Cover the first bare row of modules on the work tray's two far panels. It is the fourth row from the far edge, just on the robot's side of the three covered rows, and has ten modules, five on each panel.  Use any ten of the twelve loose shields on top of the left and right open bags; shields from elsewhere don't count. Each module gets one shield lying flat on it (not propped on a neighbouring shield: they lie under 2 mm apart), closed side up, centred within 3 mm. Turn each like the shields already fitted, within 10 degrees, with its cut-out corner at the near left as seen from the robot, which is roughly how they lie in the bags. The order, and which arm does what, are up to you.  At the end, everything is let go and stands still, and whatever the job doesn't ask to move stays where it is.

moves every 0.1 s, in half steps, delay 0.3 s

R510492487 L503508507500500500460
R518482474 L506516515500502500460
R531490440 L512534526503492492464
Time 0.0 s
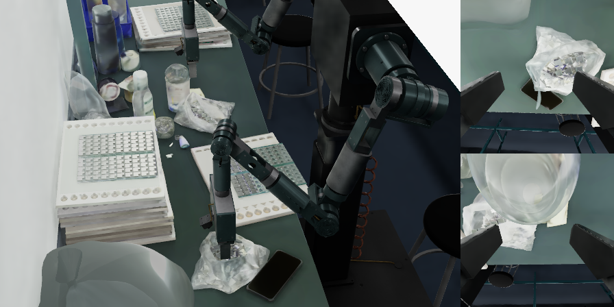C538 R463792742501600501485499599080e523776759 L492791532501600497487503599080e555775536

R539502413499500504500 L519548537506482485479
R531524412497498510500 L523560550511472477491
R519542424496498512500 L526566556514466472500
R517544438496498514500e553522496 L519562551515464470500
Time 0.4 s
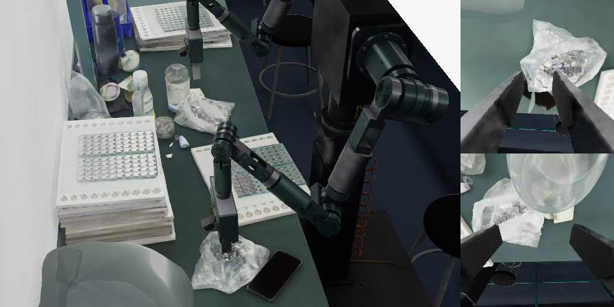C538 R468790734500600501485499599080e525777755 L494795535504600498482502598029e556777540

R516538446496496516500e551520510 L512556542515464470500
R514532460498498514500 L494540523511476479500
R513526466498498514500 L479528507506488489500
R509520483500498512500e466464620 L478516499503496494500
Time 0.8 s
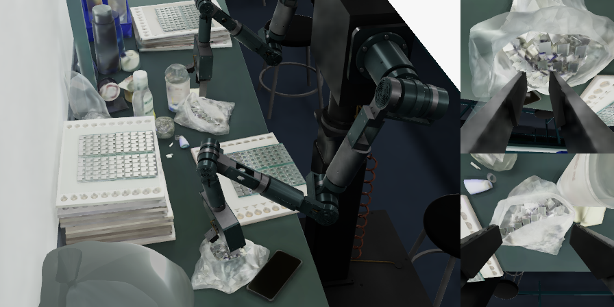C538 R472797718490599498483500599080e534781752 L499809545523597511457500590024e556778549

R505514495503498509500e469464586 L484510498e491494476
R498504498 L492504499e499498478
hold
hold
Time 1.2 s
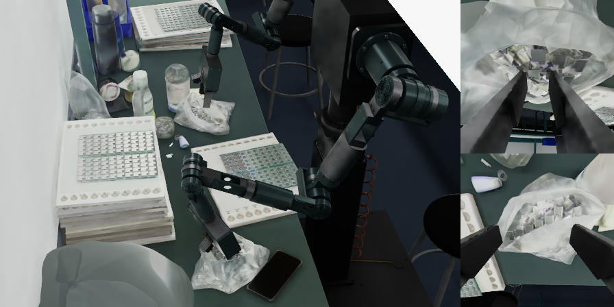C538 R475803712481598496482501598080e533777770 L495814547529594518448500585024e552776551

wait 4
L493526493
L484550485
L492532489
L500508498
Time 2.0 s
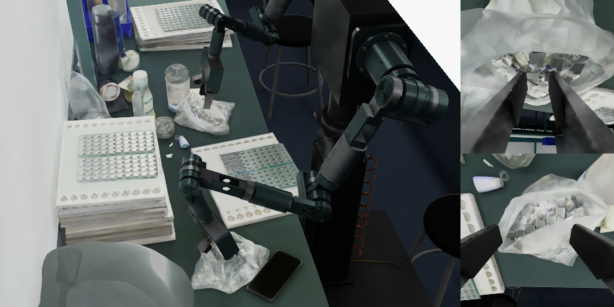C538 R475803711480598496482500598080e531775774 L494815546529594518448500586024e552775549

hold
hold
L498500500500500500487
L500500500500500500487
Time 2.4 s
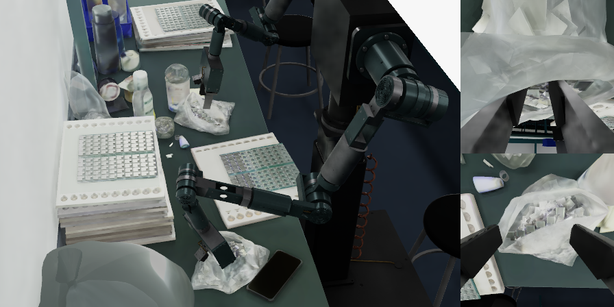C538 R475803711480598496482500598080e531775774 L493820545529594518448500586024e552775547

L500500500500500500494
L500500500500500500495
L500500500500500500495
L500500500500500500505
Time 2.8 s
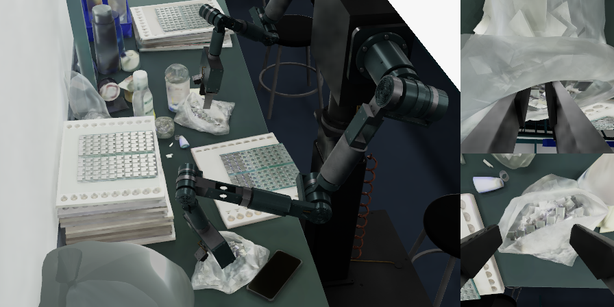C538 R475803711480598496482500598080e531775775 L493820545529594518448500586016e551775547

R495508507500500502460 L499488496
R488516514499500506460 L495480493
R487518518499500510462 L498454502500502500500
R487518518498500514477 L502432512500504500500
R486518524500500516491 L521454564500508502500
R486518524502500516500e462404595 L540482613500510502500
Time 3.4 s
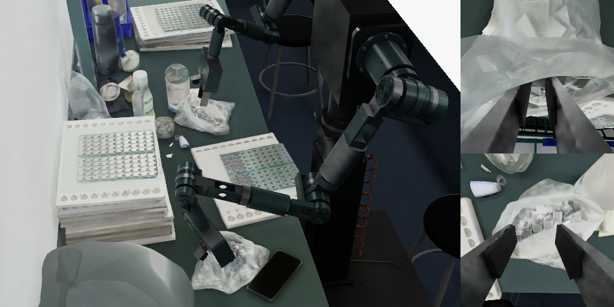C538 R473805713477597495482501598037e531773779 L493817544530594518449500586016e551775548

R486516524502500516500 L551498635500514500500e540528557
R487514520500500516500 L551500633500514500500e538522544
R491514517498500516500e483436544 L554502629500516500500
R492512515498500514500e483440536 L551500633502516500500
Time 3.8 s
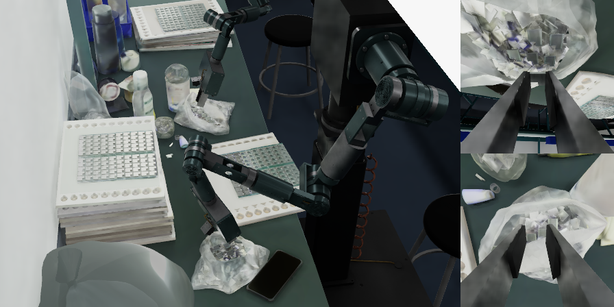C538 R470809716465593493483501598022e525757799 L498809560530594516454500589016e552776556

R491510517500500514500 L553498635502516500500
R492510513500500514500 L553498633502514500500e521506534
R494510511499500510500 L548504624502512498500e513504518
R495508507499500506500 L545508608498510500500
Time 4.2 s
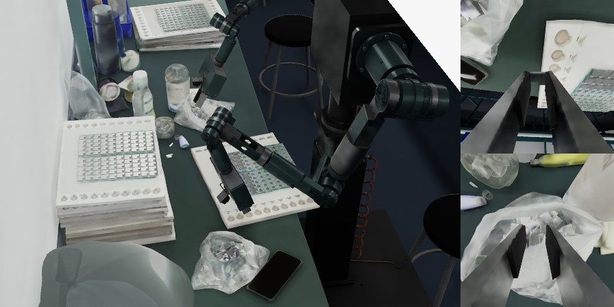C538 R468811719455589492483501599022e522745807 L509809588532594512464500593016e560780568

R497506508 L534524584
R499506504e491484505 L524542558e508506487
R497506504e487480504 L516540531e495506465
R493502505 L508530511
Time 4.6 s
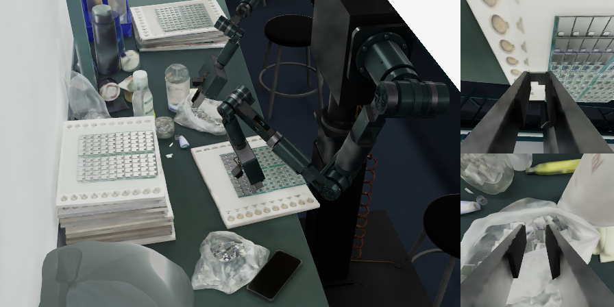C538 R466813721448585491483500599022e522741810 L518810613532594510471500596016e563781574

R497500504 L503514505
L502504502e494500489
Le494500489
hold
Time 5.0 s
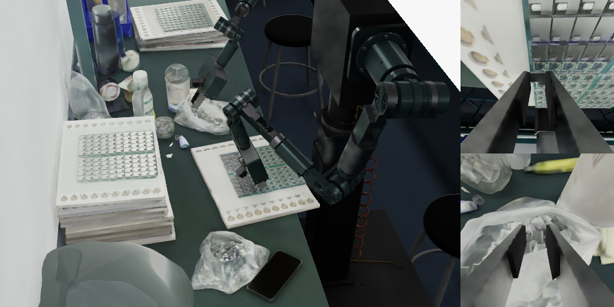C538 R465814721448585491483500599022e521739811 L521817619532594510471499596016e564782572

hold
hold
R500522500498500502500 L500514500
R500544500496498501500 L500528502502500500500
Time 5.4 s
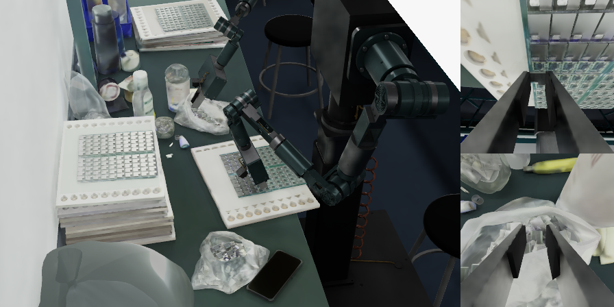C538 R465814722448585491483500599022e521739811 L521817619533594510471500596016e564782571

R504534503 L500518500e494502473
R502510502 L500504498e489500476
L499500496
hold
hold
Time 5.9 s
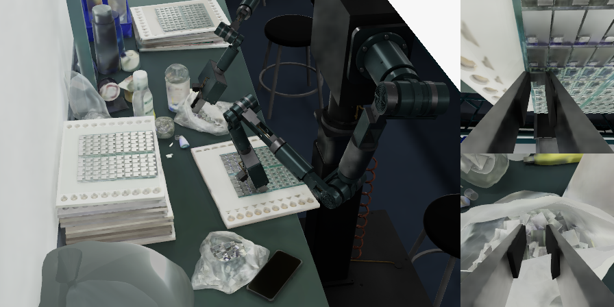C538 R465819721448585489482502598022e523740811 L521821620533594511471499596016e564782568

hold
R500492498500500502500
R501484494497500504500
R501490494
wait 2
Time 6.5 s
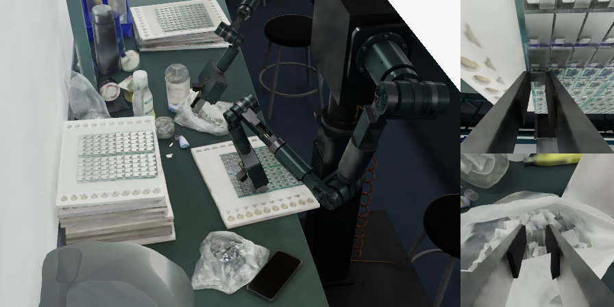C538 R465818721447584489482502598022e523740811 L521821619533594511471499596016e563782567

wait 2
R497508504502498500500
R493516507
R495512505
R500504502
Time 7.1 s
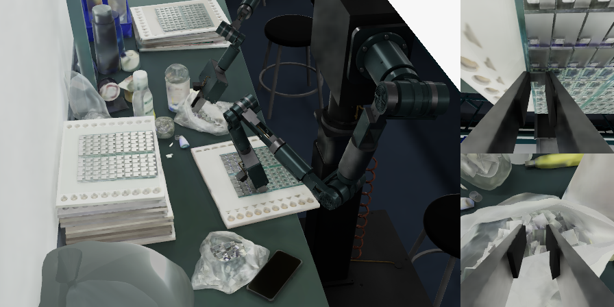C538 R465818721447584488482502598022e523740811 L521821619533594511471499596016e563782567

hold
hold
R494490499500498498500
R488482496502496500500
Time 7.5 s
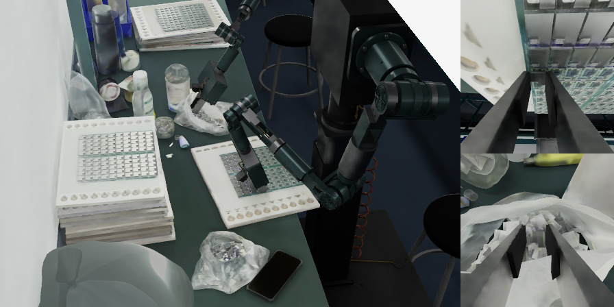C538 R465819721447584488482502598022e523740811 L521821619533594511471499596016e563782567

R490486499
R496496497
hold
hold
hold
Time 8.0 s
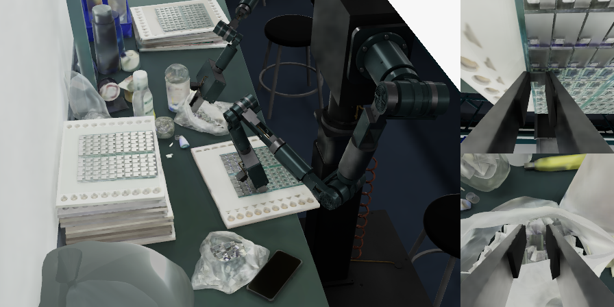C538 R463818721447584488480501598022e522739811 L521821619533594511471499596016e563782567

hold
R504508503499500496500
R508516503499500492500
R506510503
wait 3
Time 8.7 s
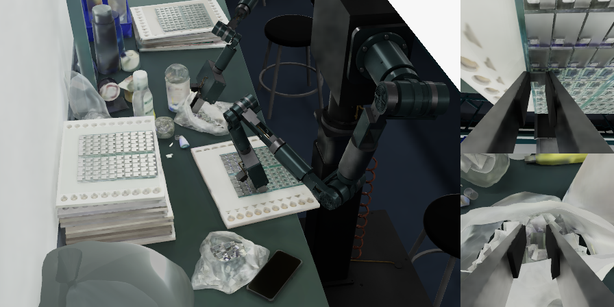C538 R464819721450585488480502598022e522739811 L521821619533594511471499596016e563782567

R498490498
R495478495498498498500
R494484497
R496494501
hold
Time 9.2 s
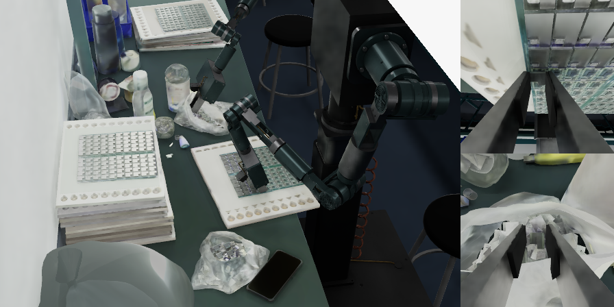C538 R464818721450586488480502598022e522739811 L521821619533594511471499596016e563782567

hold
R503514505
R507530507
R507522507
R504506503
